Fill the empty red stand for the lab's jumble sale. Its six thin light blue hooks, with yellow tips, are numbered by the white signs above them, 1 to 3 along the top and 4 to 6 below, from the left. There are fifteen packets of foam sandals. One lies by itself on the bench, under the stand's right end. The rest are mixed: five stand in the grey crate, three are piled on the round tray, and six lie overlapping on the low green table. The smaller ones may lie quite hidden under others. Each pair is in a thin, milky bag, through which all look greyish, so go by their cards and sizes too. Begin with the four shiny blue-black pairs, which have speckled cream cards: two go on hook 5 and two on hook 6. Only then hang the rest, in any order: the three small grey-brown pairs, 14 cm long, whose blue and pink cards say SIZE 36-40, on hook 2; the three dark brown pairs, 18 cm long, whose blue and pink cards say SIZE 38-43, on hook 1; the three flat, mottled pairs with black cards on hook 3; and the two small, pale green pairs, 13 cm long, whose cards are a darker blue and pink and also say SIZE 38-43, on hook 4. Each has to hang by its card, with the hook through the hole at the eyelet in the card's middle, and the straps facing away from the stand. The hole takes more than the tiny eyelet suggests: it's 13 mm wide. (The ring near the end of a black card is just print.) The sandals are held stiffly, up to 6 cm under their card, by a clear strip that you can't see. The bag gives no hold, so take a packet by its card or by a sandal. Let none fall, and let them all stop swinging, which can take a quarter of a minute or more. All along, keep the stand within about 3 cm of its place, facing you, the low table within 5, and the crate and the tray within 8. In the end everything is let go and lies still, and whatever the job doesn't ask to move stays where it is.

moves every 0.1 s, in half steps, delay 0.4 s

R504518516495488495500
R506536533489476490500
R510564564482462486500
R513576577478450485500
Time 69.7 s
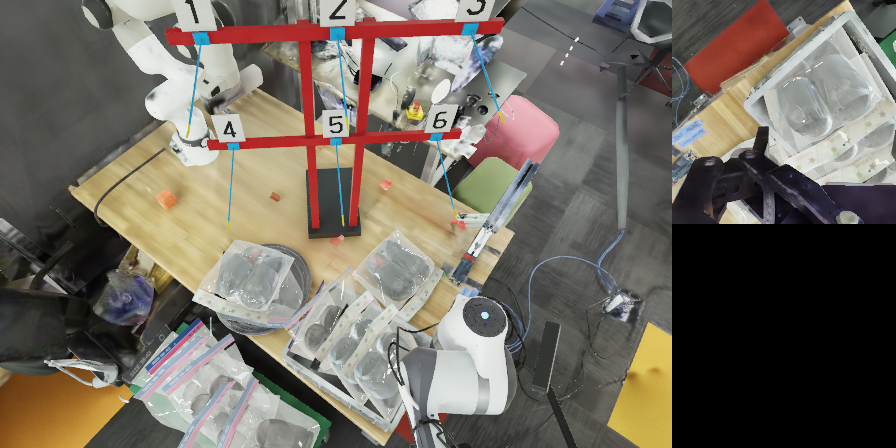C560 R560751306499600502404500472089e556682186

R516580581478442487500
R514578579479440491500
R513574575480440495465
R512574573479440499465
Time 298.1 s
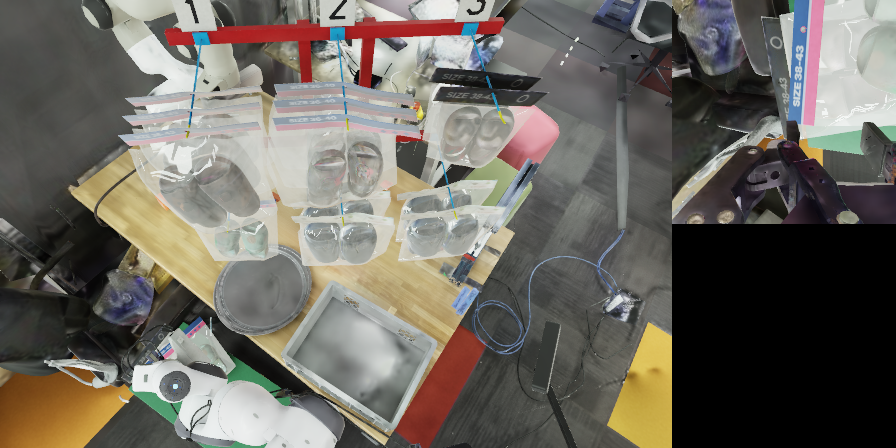C560 R370847321456584531562553443051e485733258

hold
hold
hold
hold
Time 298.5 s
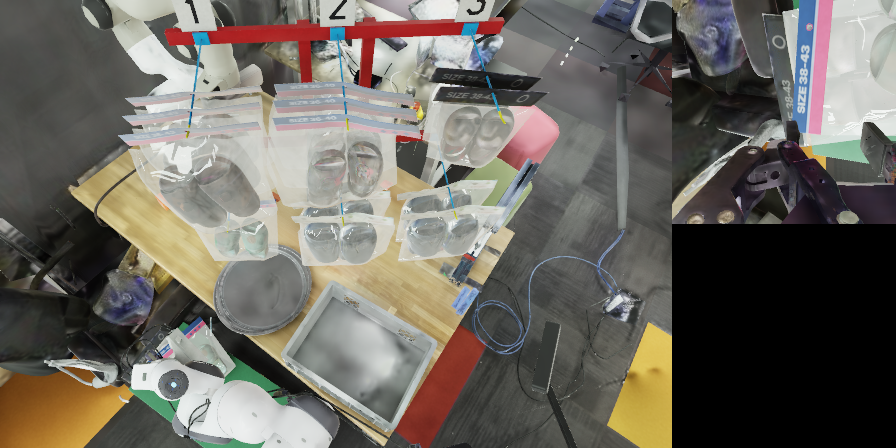C560 R368849323457584532562554443051e484740259

hold
hold
hold
hold
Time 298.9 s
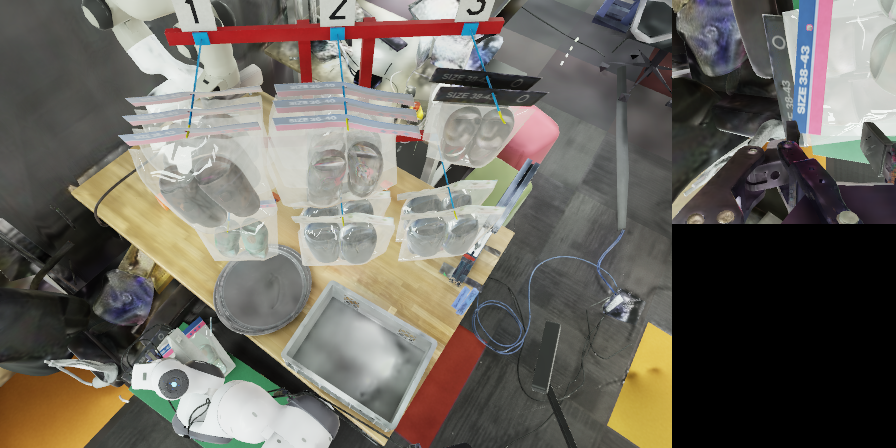C560 R368849323457584532562554443051e483743259

R488524511504502507500
R475548523508504515500
R459576535510504516500
R452580537510504516500
R457552534506504509500
R469534524
R479518514
R484510512
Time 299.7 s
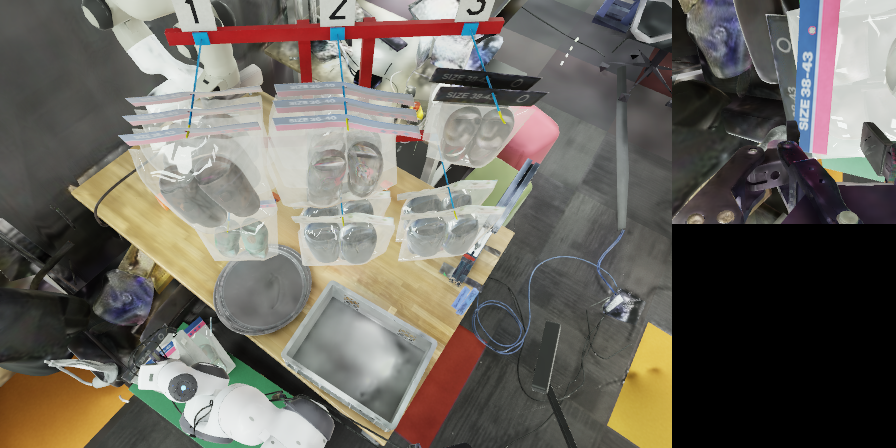C560 R362862328449578537555562444051e481756258

R489512507
R491512504
R491508504
R493508504
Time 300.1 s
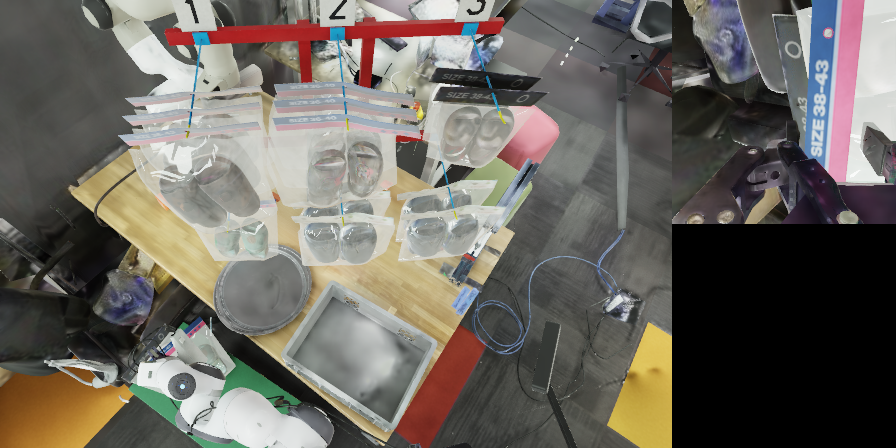C560 R358867332449577538554563445051e481773258

R495508503
R494508501
R496504501
hold
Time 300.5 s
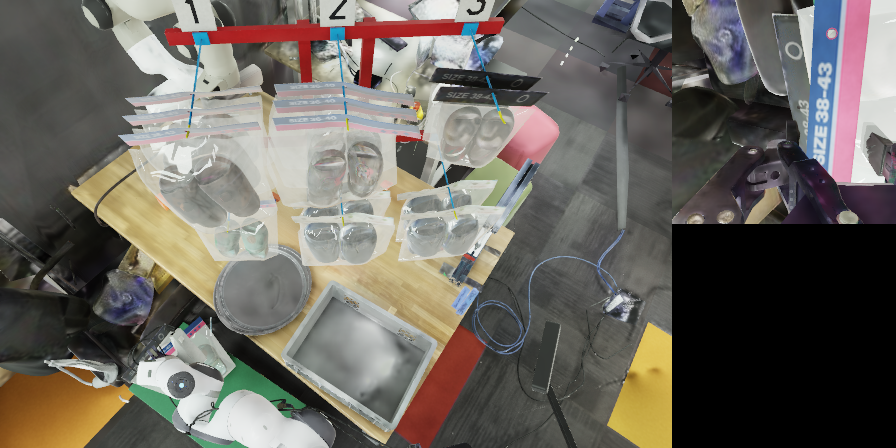C560 R356869333449577538554563445051e482780256

hold
hold
R500500498500500500460
R500500498500500500460
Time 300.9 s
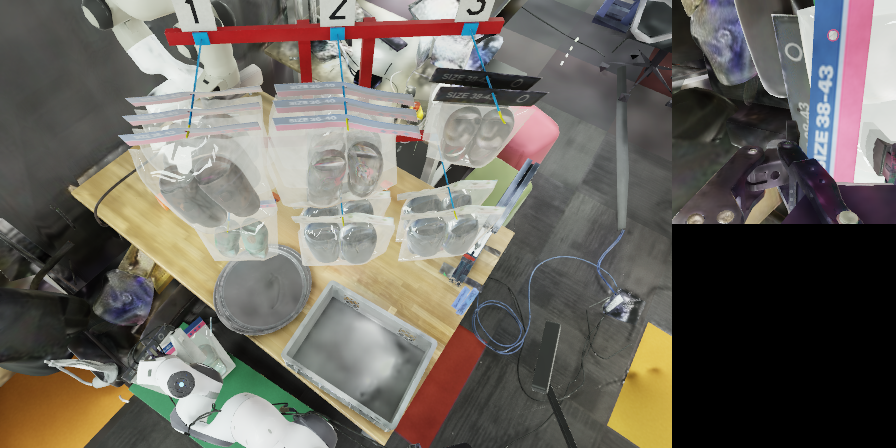C560 R356870333449577538554564445051e483785255

R500500498500500500460
R500500500500500500464
R500500500500500500466
R500500500500500500466
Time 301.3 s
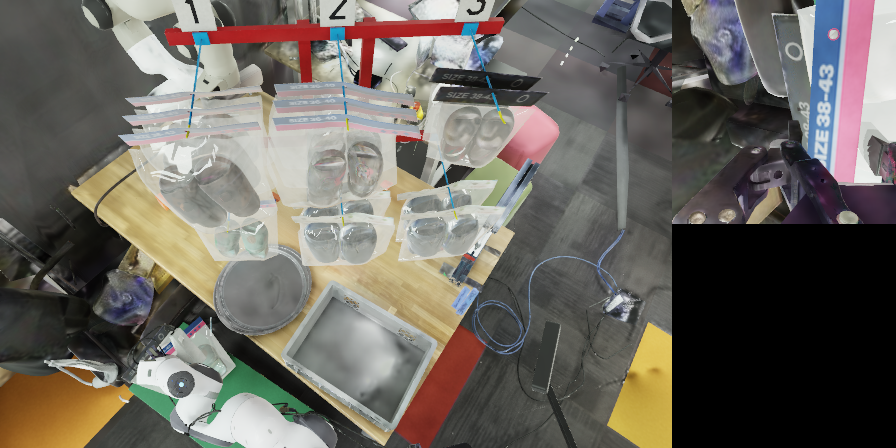C560 R356870333449577538554564445037e483785255

R500500500500500500466
hold
hold
hold
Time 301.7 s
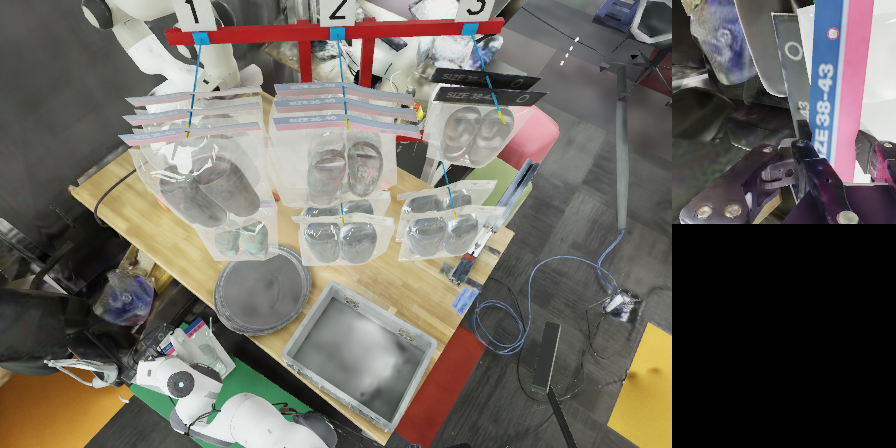C560 R356870333449577538554563445035e482782256

hold
R500482500
R500464500
R500436502
R502426501
R503428497
R503436497
R504452499
R504466501
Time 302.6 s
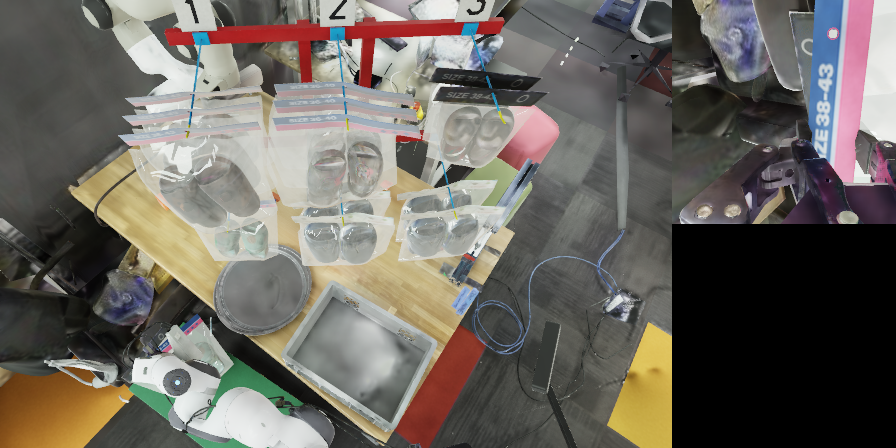C560 R355858334449577538554564445035e481770258

R504488499
hold
hold
hold
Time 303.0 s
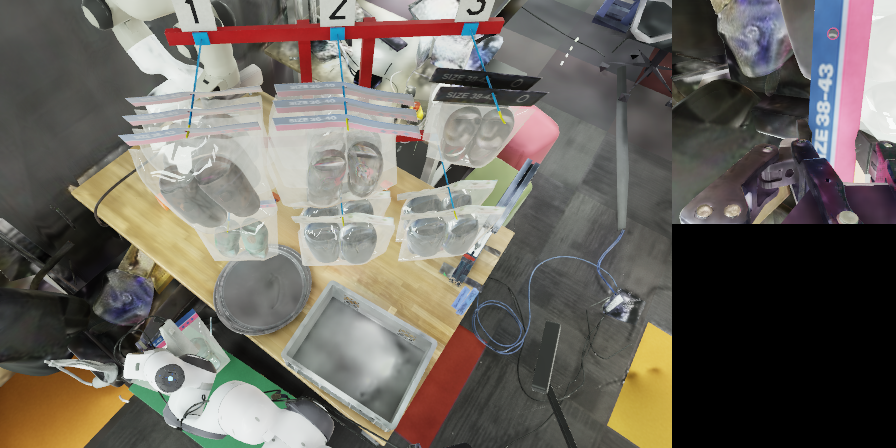C560 R356847333449577538554563445035e481757259

hold
hold
hold
R502478508502502500490
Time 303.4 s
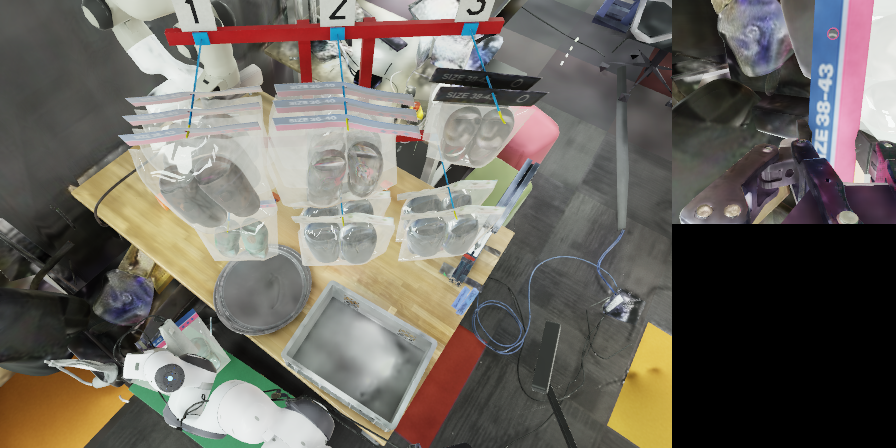C560 R356847333449577538554563445035e481755259

R504456517506502499490
R513418528510506498490
R520402530509508496490
R529382534513510495490
R535374534514512497490
R543372532516516498490
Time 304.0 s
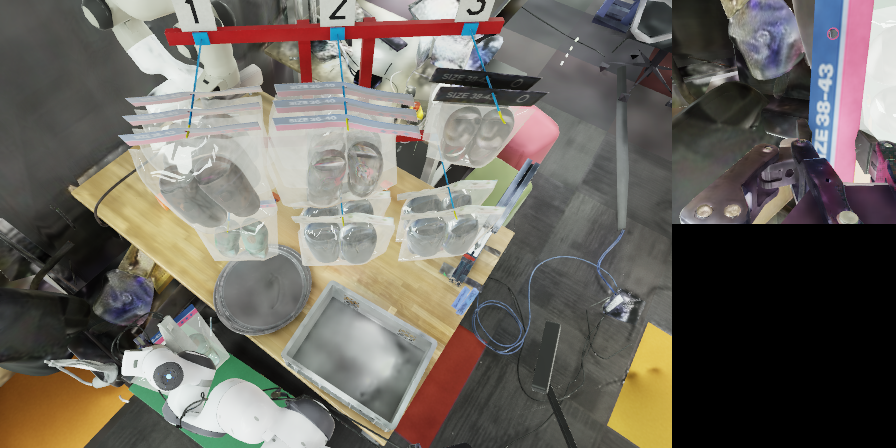C560 R356838337449575542553566446035e482749258

R547374530514516497490
R554376526514520499490
R560376524514524499490
R572380517516528498490
